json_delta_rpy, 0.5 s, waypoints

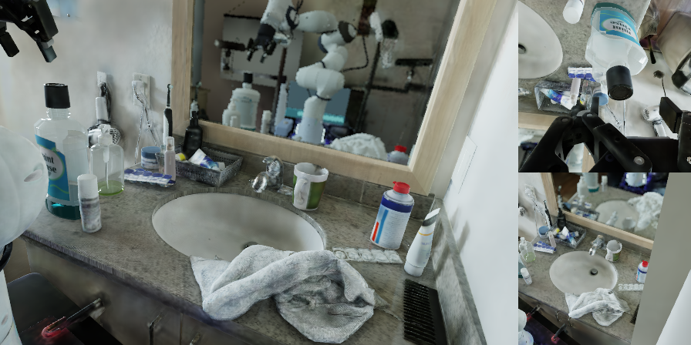R 254 290 336, 43 17 -89, -37 93 -1, 70. Camera -52 -369 400, 81 45 -37, 52 -85 11

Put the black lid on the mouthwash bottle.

{"done": true}
